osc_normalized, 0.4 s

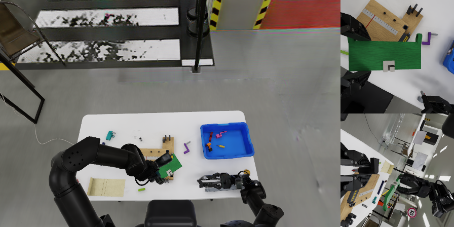R 294 -176 130, -3 100 -7, 92 5 38, 15. L 320 61 190, 16 -19 -97, -84 -54 -3, 67. Camera 55 -30 1339, 49 2 -87, 1 -100 -2

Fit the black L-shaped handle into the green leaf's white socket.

[-0.041, 0.161, 0.067, -0.230, -0.449, 0.476, 1.00, 0.000, 0.000, 0.000, 0.000, 0.000, 0.000, 0.50]
